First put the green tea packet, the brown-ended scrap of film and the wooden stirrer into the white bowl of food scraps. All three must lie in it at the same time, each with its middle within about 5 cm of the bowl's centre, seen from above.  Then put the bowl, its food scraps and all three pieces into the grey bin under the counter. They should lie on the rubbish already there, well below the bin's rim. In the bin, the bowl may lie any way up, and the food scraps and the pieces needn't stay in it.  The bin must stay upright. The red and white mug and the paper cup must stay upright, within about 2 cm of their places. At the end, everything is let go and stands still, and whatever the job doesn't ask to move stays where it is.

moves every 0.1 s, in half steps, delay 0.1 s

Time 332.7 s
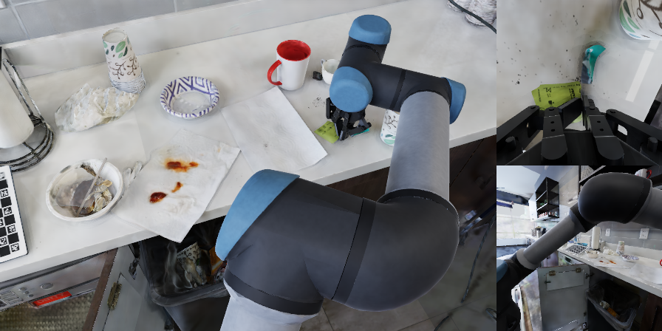C553 R561686415500600499558500419005

R477440496
R480440497
R480438499
R481436501
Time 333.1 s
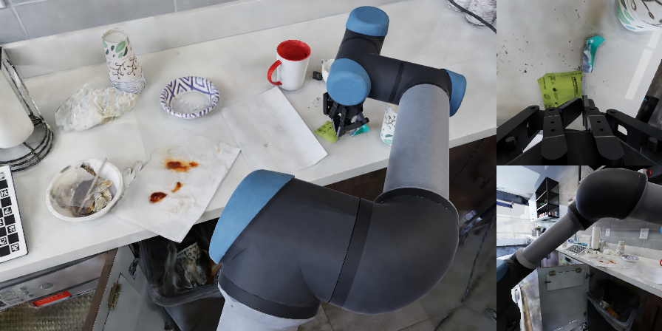C553 R558681414500600499558499419005

R481436501
R482434503
R482440503
R486450503
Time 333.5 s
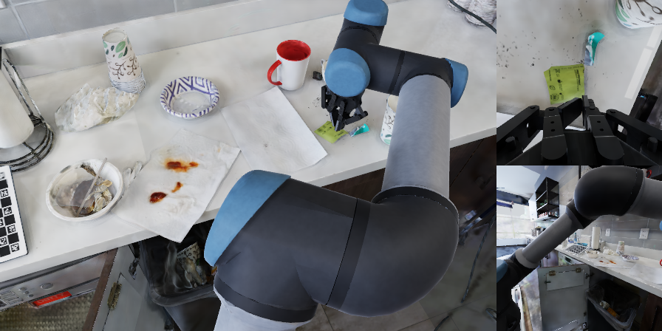C553 R556676414500600499558499419005

R490462502
R493470503
R494476502
R497478503
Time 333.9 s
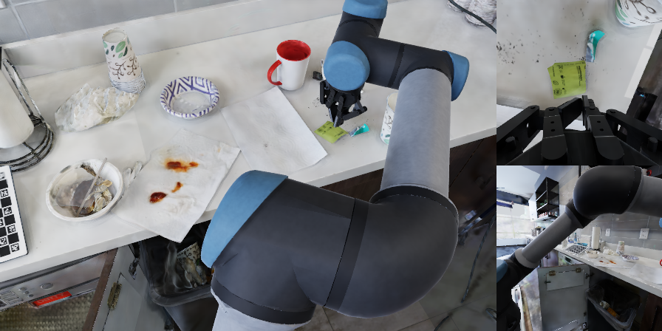C553 R555674414500600499558499419005

R497480503
R497482503
R499486503
R498492501
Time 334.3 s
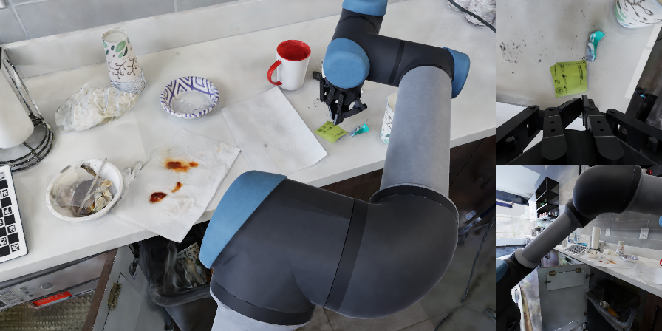C553 R555671414500600500558500419005

hold
hold
R502504499
R502506499
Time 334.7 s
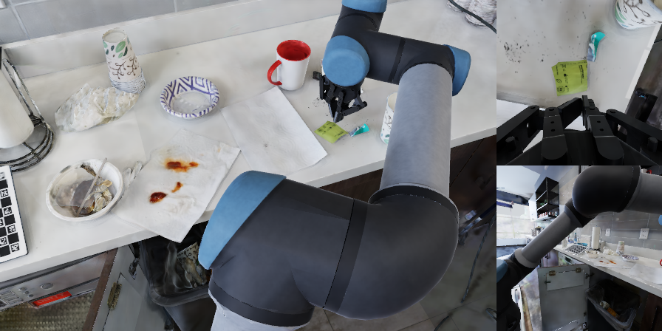C553 R555671414500600500558500419005

R502506499
R502506499
R502506499
R502506499
R502504499
R502504499
R512506504501502497540
R522510507504506494540
R531512509505508492540
R534512510505510490540
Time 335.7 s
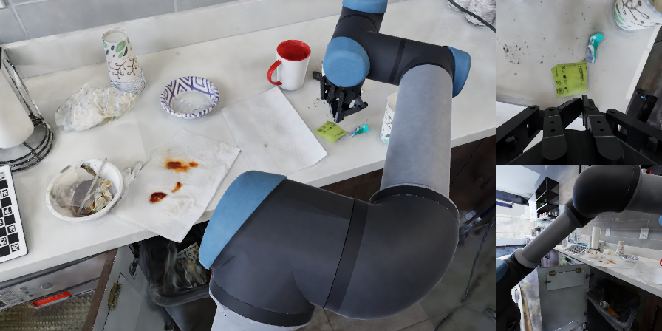C553 R556671415501600501558500418014

R536512510505510490535
R533512508505510490519
R531512509505510492500
R529510508505508492500
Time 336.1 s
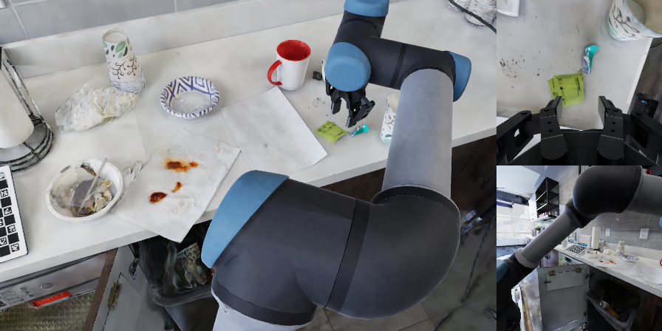C553 R560672416506600503554500416048

R526510507505508492500
R526510507504506494500
R524508506504506494500
R519508505502506495500
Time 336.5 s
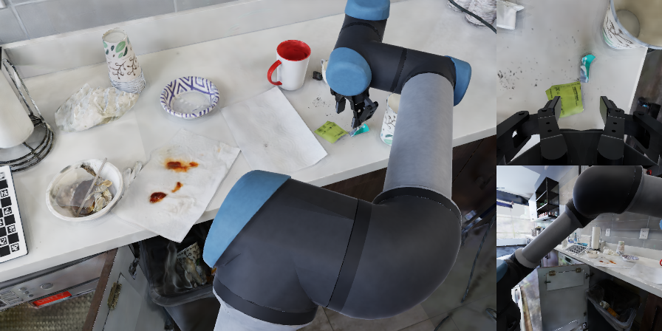C553 R563673417509599505552500414048

R517506504502506495500
R517506504502504495500
R514506503502504495500
R514506503
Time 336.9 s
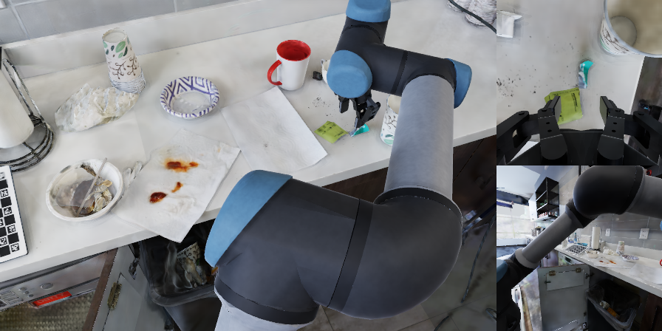C553 R565674418511599506550500413048

R514506503
R512506504501504497500
R511506502
R510504503
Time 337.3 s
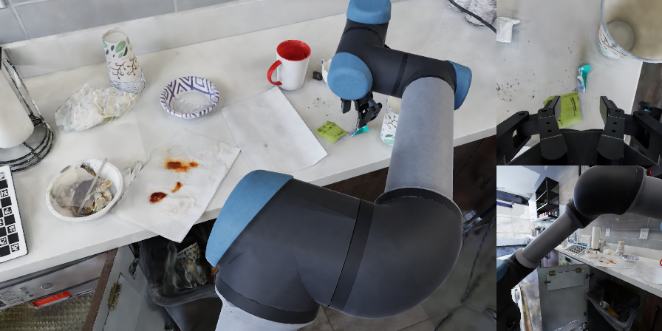C553 R566674418512599507549500413048

R510504503501504497500
R510504503
R510502503503504497500
R510504503
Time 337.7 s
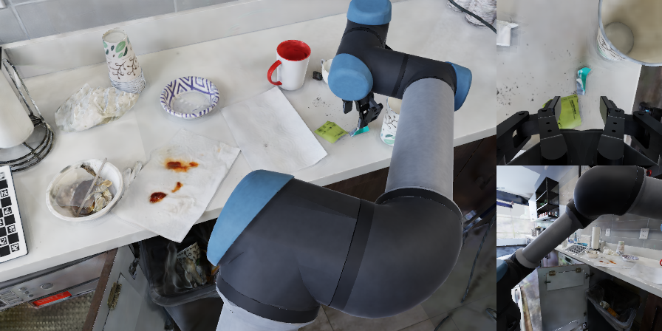C553 R567675418513599507548500412048

R510504503
R510502503
R510502503501502497500
R510502503
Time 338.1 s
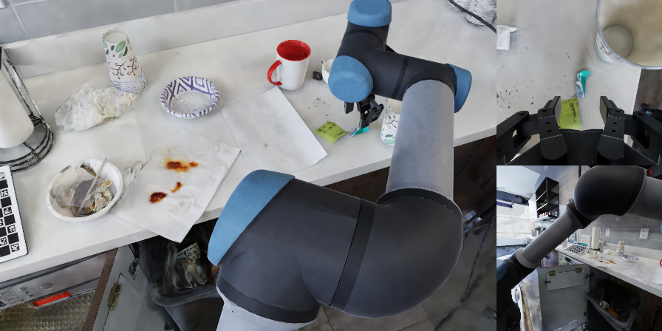C553 R568675419514599508547500412048

R510502503
R507502502
R505500502
hold
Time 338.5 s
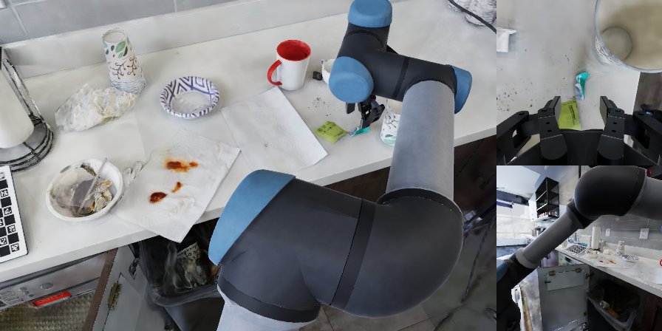C553 R569675419515599508547500412048

hold
hold
hold
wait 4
R503510501500502500482
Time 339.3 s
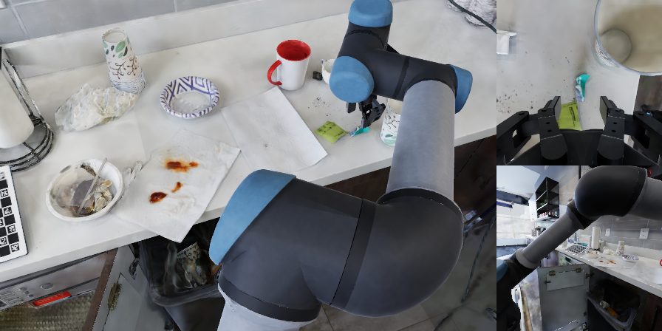C553 R570675419515599508547500412048

R508520503499504503482
R510526505499504503482
R513530506
R511530506499504503493
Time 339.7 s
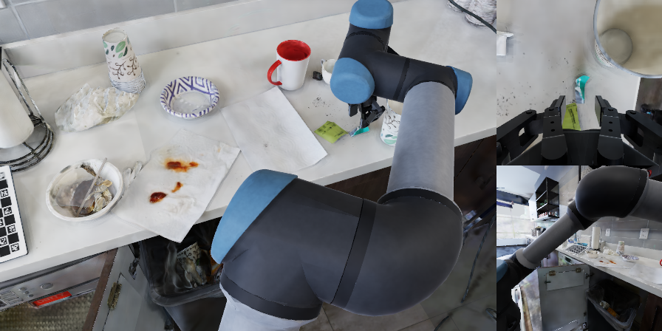C553 R570677419514599507546500411030

R510530505
R508526505499504503500
R508524505
R506522504
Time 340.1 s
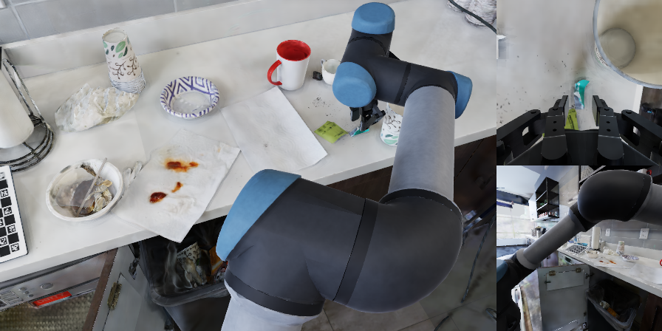C553 R572681420514599506544500410030

R506520504
R503518503499502503500
R503516503
R501514504
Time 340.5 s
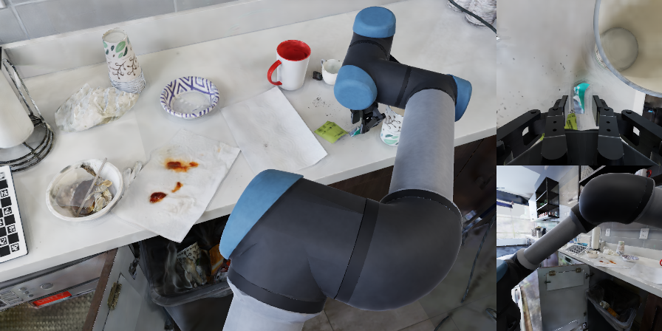C553 R573683420513599506544499410030

R501514502
R501512502
R501512502
R499510503
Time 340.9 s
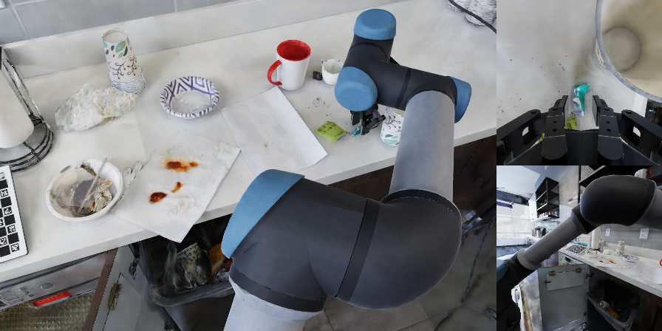C553 R573685420513599505543499410030

R498510501
R498510501
R498510501
R498510501
